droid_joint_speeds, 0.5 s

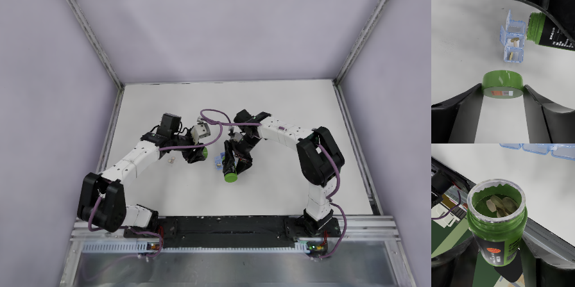R joints 36 110 78 -54 -41 34, 196 -3 100, -35 57 -74, -5 -80 -60, 49. L joints -21 78 51 -26 38 34, 267 107 124, 22 -74 -63, -94 -34 8, 49. Camera -169 19 955, 50 4 -87, 0 -100 -4

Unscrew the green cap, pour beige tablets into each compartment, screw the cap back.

[-0.10, 0.23, 0.25, -0.33, -0.13, -0.12, 0.92, 0.00, 0.00, 0.00, 0.00, 0.00, 0.00, 0.92]
